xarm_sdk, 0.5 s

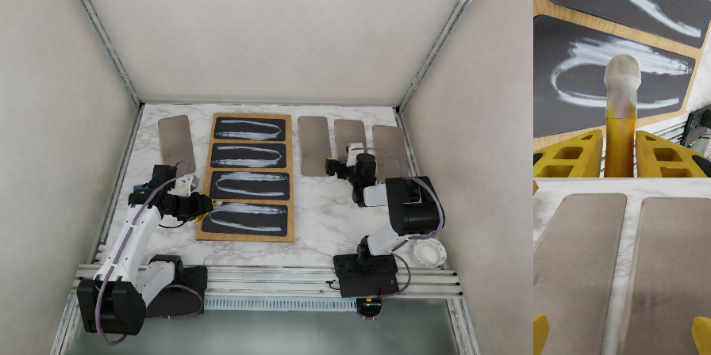R 375 -301 63, 87 6 -48, 3 -100 -7, 93. L 179 182 136, 18 -60 -78, 8 -78 62, 20. Camera -195 44 979, 49 -5 -87, -8 -100 1
right.set_servo_cartesian([375.2, -301.0, 63.2, -171.8, -60.7, -5.7])
right.set_gripper_position(850)
left.set_servo_cartesian([178.8, 182.4, 135.6, 141.5, -5.5, 10.0])
left.set_gripper_position(183)

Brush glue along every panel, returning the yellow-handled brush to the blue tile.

right.set_servo_cartesian([375.3, -301.0, 63.4, -171.8, -60.8, -5.7])
left.set_servo_cartesian([235.0, 29.1, 145.6, 135.7, -3.6, 31.3])
left.set_gripper_position(0)
